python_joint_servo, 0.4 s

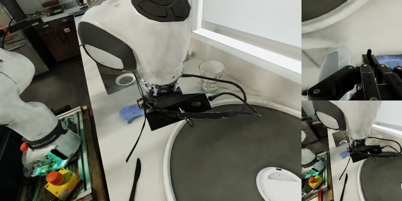R joints -20 -4 -13 -141 26 125 -133, 394 -164 70, 6 40 -92, -99 14 0, 9. Camera 283 -482 415, 20 71 -67, 89 -41 -18
arm.servo_j([-0.348, -0.077, -0.224, -2.465, 0.454, 2.176, -2.313])
arm.gripper.move(0.009)

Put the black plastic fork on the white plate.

arm.servo_j([-0.364, -0.249, -0.217, -2.637, 0.412, 2.189, -2.289])
arm.gripper.move(0.000)
